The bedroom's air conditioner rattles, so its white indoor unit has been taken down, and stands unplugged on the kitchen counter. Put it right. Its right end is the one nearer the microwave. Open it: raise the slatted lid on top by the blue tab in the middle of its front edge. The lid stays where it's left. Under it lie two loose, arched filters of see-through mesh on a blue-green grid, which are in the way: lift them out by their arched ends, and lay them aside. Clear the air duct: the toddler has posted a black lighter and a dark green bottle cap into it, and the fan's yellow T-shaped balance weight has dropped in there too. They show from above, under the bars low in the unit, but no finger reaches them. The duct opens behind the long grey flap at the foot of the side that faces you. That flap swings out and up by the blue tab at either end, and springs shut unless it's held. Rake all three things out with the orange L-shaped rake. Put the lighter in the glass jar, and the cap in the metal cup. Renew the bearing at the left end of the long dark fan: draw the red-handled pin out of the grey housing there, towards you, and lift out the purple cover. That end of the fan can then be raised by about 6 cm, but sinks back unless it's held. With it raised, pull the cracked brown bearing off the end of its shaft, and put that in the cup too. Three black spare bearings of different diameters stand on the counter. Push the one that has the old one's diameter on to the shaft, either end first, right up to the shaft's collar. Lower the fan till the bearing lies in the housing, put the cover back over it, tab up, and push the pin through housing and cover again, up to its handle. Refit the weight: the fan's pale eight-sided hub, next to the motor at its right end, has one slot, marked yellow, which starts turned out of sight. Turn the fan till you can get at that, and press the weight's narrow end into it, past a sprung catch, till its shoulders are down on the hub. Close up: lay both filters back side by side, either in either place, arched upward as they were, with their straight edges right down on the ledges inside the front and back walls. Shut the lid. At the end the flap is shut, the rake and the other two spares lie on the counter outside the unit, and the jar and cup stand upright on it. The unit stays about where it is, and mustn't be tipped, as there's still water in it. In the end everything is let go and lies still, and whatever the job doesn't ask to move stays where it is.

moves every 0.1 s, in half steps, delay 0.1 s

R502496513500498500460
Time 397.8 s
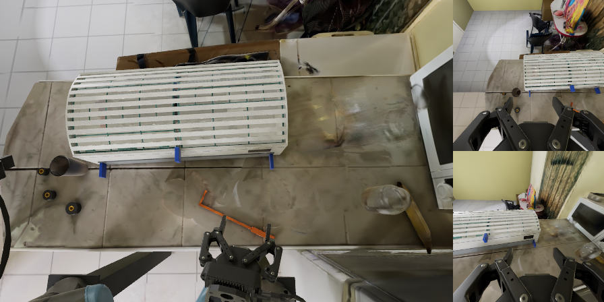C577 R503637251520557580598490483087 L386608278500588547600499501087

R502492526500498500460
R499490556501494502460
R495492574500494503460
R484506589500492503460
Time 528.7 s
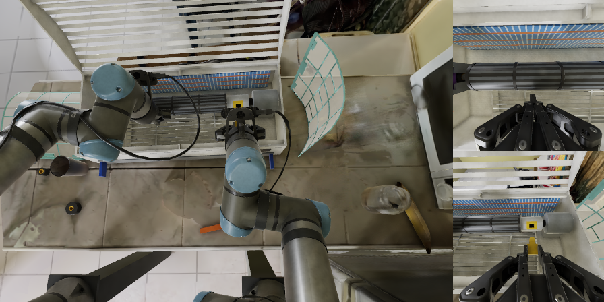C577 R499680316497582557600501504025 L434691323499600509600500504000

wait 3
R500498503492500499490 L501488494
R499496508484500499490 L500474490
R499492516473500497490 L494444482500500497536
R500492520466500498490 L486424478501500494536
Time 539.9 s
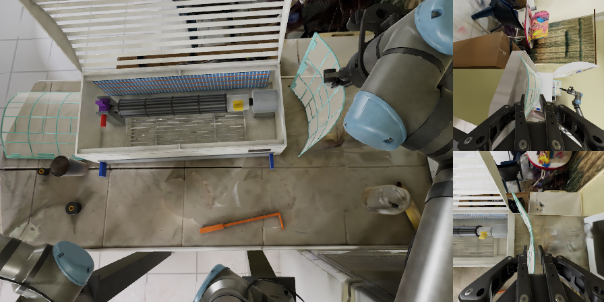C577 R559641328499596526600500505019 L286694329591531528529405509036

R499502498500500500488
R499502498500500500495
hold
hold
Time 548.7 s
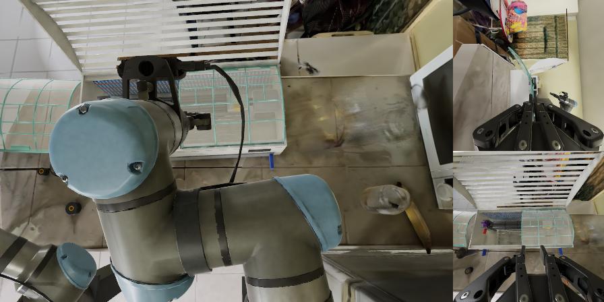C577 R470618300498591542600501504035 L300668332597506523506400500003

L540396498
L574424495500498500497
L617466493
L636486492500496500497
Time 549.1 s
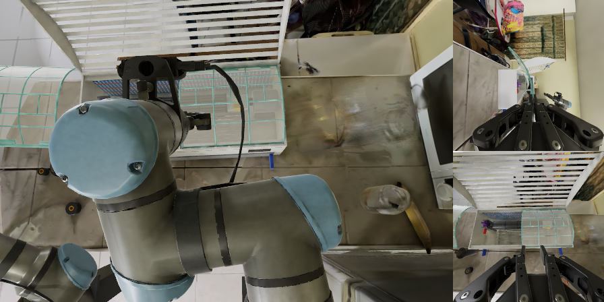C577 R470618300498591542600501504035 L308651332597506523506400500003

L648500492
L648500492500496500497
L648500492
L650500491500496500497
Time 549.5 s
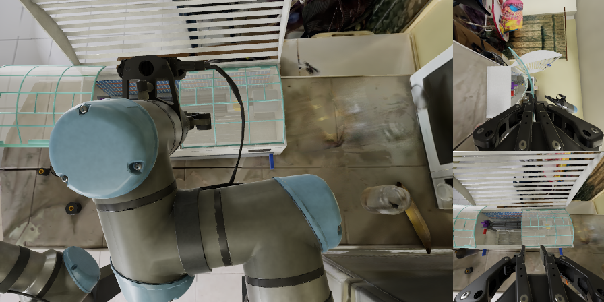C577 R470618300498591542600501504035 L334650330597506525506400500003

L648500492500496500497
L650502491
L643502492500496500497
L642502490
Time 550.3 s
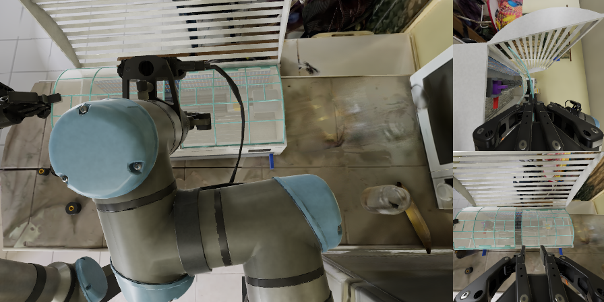C577 R470618300498591542600501504035 L380653328595505530505400501003

L506520505
L506510501
hold
hold
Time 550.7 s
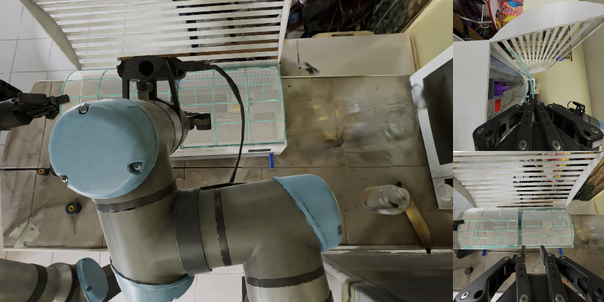C577 R470618300498591542600501504035 L382656329595505530506400500003

L504514502503502498497
L504528505506502498497
L502540506508502497497
L502542506506502498497
L502538503503502498497
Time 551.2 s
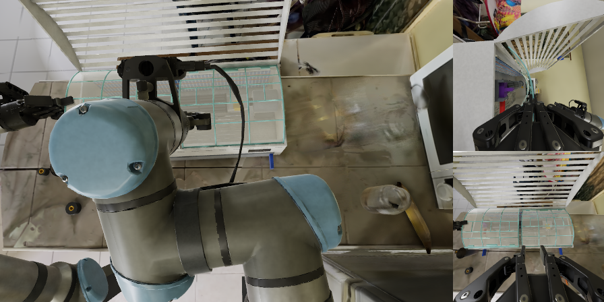C577 R470618300498591542600501504035 L383660330596504529504400498003

L501530502500500497497
L499524498
L499524498
L497514500
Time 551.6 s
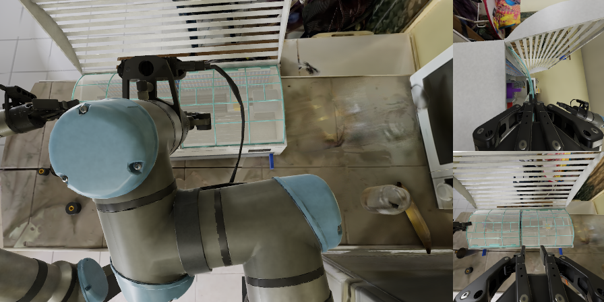C577 R470618300498591542600501504035 L383667330596501529503400497003

L500506500
L500500500502500499533
L500500500502500499533
L500500500502500499533
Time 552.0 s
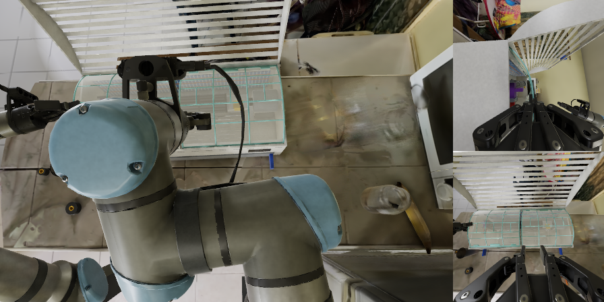C577 R470618300498591542600501504035 L383668330596501529502400496009

L498500501500500500521
L498500501500500500508
hold
hold
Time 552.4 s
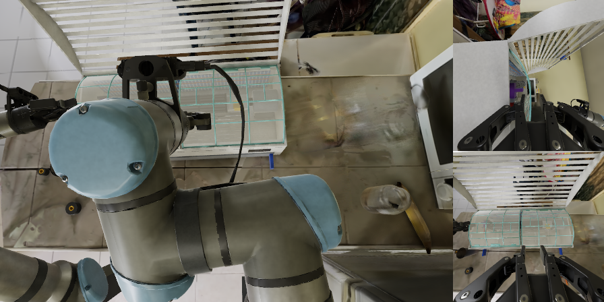C577 R470618300498591542600501504035 L383668330596501529502400496036

hold
R497498512 L484502495
R493494525 L468502491496500501500
R485486561502500499500 L440500479492500503534
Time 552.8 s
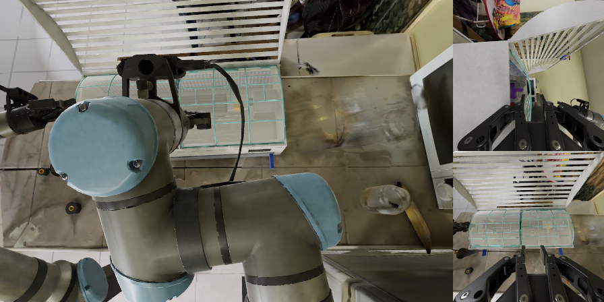C577 R470618301498591542600501504035 L381668330596501529502400496036

R481478586504500499500 L424496474490498507534
R474472616 L402470458488498521534
R473468625506500501500 L394448447488498534521
R468468633 L394434441487500539508
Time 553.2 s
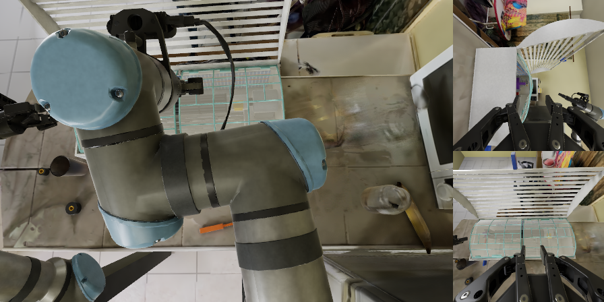C577 R466614318498590544600501503035 L367666324595510530510401503066

R470468631506500501500 L404438447487500537500
R470468631504500499500 L433456463490500527500
R470468631504500499500 L455468476494500519500
R470468631504500499500 L482488489499500508500
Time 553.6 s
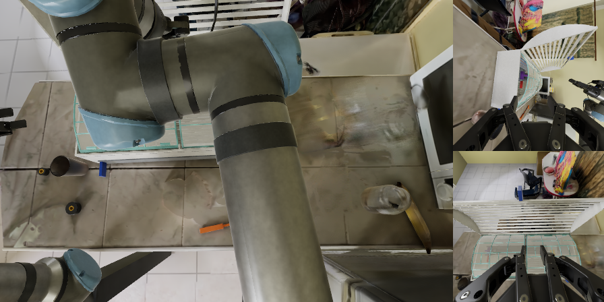C577 R461607342498588547600501503035 L351656315591532528530405510070

R471470633504500499500 L492492496
R470470631506498501500
R470470631
R471472616503498500500
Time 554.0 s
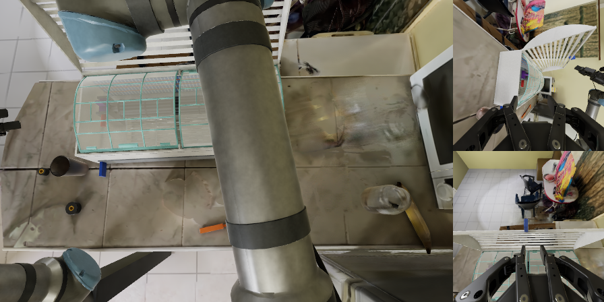C577 R456601366498587550600500504035 L349655315590534528533406510070

R476478602503500500500
R484488569
R489494546
R496498518
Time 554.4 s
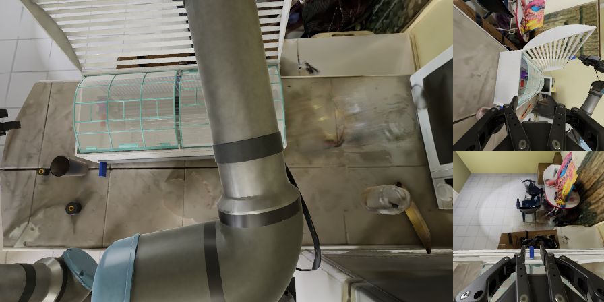C577 R452597383497586551600501504035 L349655315590534528533406510070

R498498507
hold
hold
R499514508502500499464
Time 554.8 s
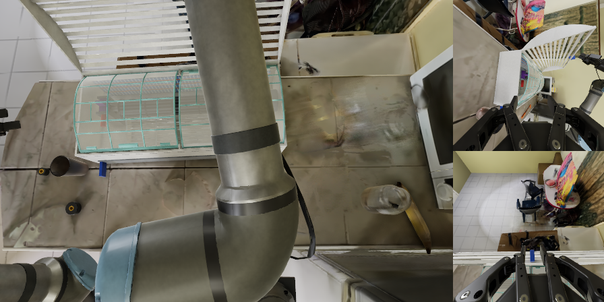C577 R452597385497586551600501504035 L349655315590534528533406510070

R497528517502500499464
R498548531500500500465
R496562538497500500480
R497560537500500500495
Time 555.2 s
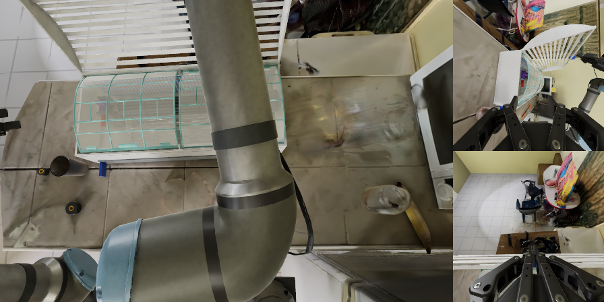C577 R451602389498586552600500504002 L349655315590534528533406510070

R500548530
R501522504
R502502486
R502488456504500499500
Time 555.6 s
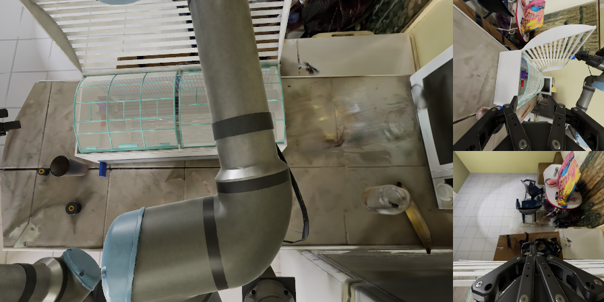C577 R451610392498586552600500504000 L349655315590534528533406510070

R501478440507500500500
R503474406510500500500
R503474386513500501500
R504484368514500499500
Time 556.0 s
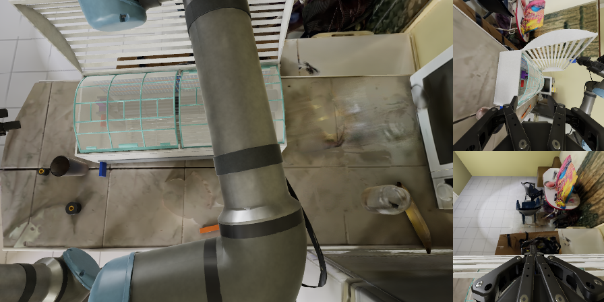C577 R452607380498583556600500504000 L349655315590534528533406510070

R504488368516500501500
R504504368513500501500
R504512368514500502500
R504526370513500501500
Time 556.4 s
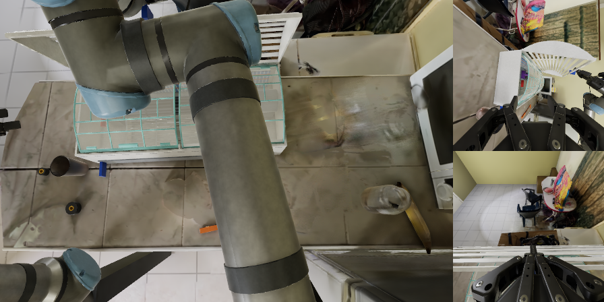C577 R453606356497578563600500504000 L349655315590534528533406510070

R504536370516500501500
R504546378514500499500
R504556380514500499500
R504566388513500501500
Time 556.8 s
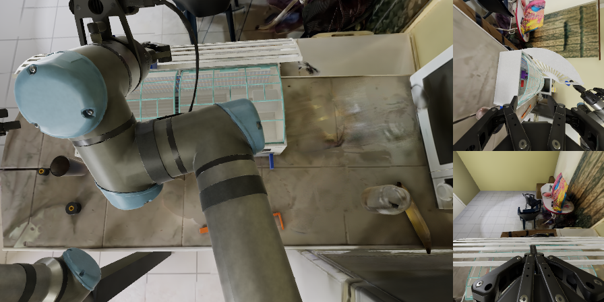C577 R453613333497571570600500504000 L349655315590534528533406510070

R504574390514500502500
R505586399514500502500
R504592405514500499500
R504600415514500499500
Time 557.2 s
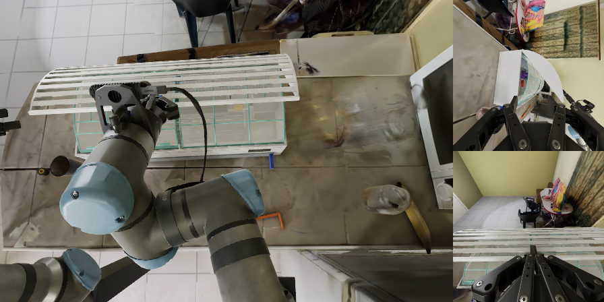C577 R454627314497565576600501504000 L349655315590534528533406510070

R502606422514500499500
R503614433514500502500
R502620442513500501500
R502612456513500501500
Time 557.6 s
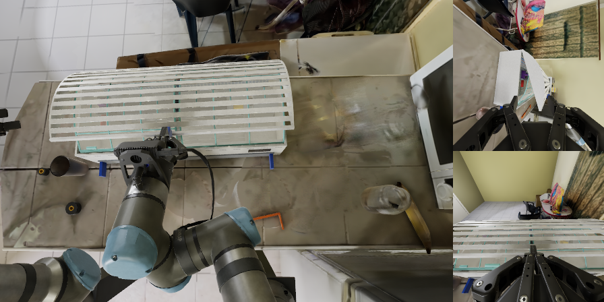C577 R455646300496557582600501504000 L349655315590534528533406510070

R501600464512500499500
R502572479507500500500
R501552487504500499500
R501534494
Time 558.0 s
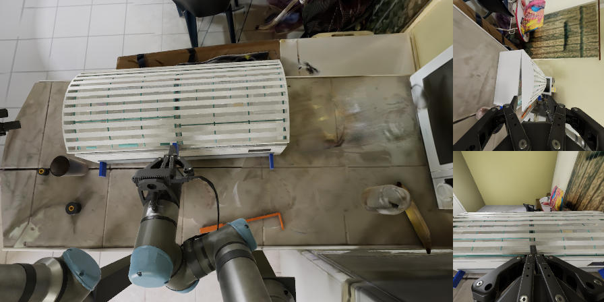C577 R455663295496552585600500504000 L349655315590534528533406510070

R501530494503500500500
R502516496
R500508497
hold
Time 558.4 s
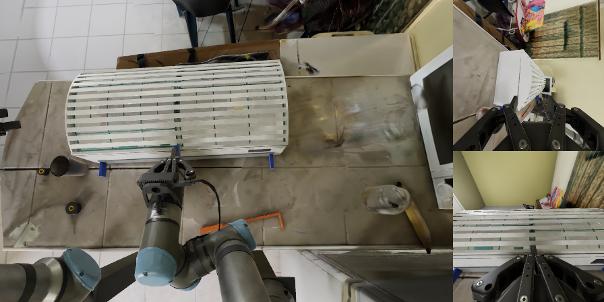C577 R455667294496551586600501504000 L349655315590534528533406510070

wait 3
R499504498
R500506500
R500506500
R502506499
R500506497
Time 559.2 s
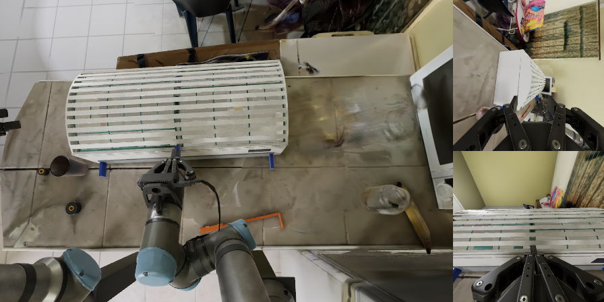C577 R455668294496551586600500504000 L349655315590534528533406510070

R499506498
R500504500
R500504500502500499500
R500504500
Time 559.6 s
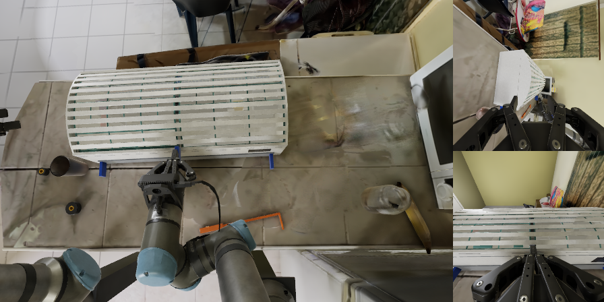C577 R455669294496551586600500504000 L349655315590534528533406510070

R500506500
R500506500
R500506500
R502508499
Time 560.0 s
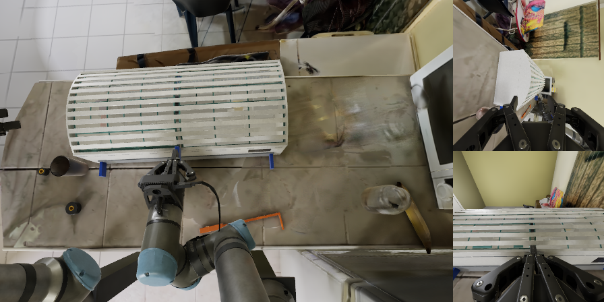C577 R455669294496550587600500504000 L349655315590534528533406510070

R500500500
R500500500500500500500
hold
hold
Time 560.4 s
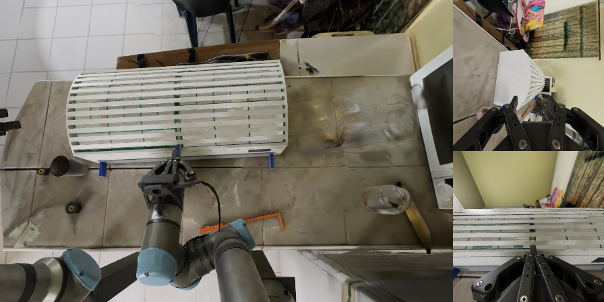C577 R455669294497550587600500504000 L349655315590534528533406510070

R500492490500500500540
R501484482500500500540
R502462456500500500540
R504446438500500500540
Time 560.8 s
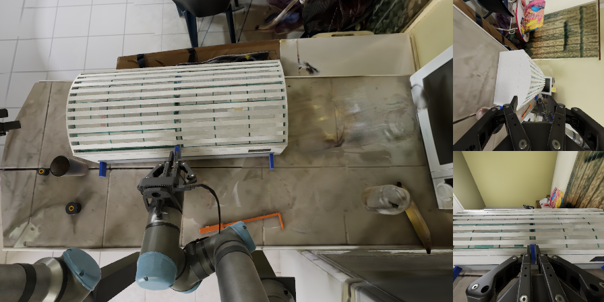C577 R455668292497550587600500504018 L349655315590534528533406510070

R503436426500500500540
R502438432501500502540
R500454450501500502531
R502468466501500502520
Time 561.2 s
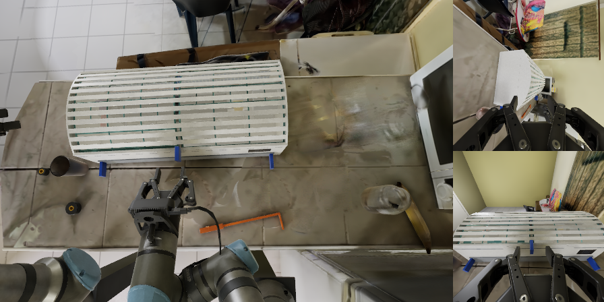C577 R455657279496550587600500504065 L349655315590534528533406510070

R501488484500500500507
R501494494
hold
hold
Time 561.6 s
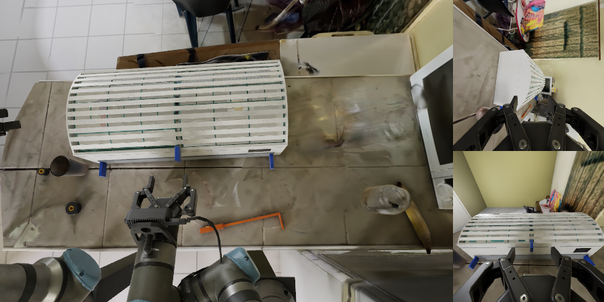C577 R456655276496550587600500504079 L349655315590534528533406510070

hold
hold
hold
hold
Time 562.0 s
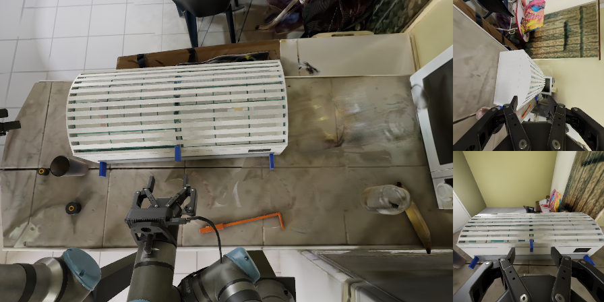C577 R456655276496550587600500504079 L349655315590534528533406510070

hold
hold
hold
hold
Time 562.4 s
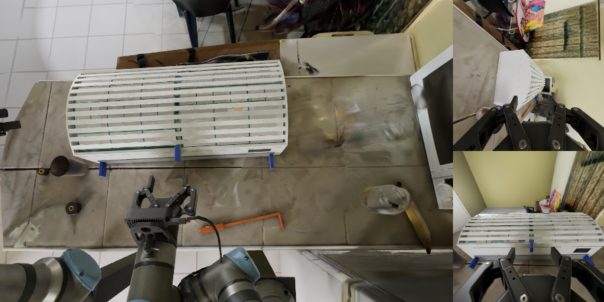C577 R456654276496549587600501504079 L349655315590534528533406510070

hold
hold
hold
hold
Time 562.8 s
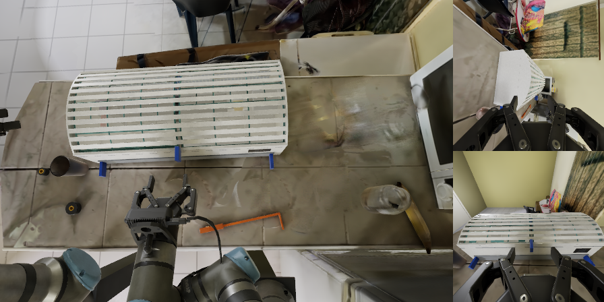C577 R456654276496549587600501504079 L349655315590534528533406510070

done
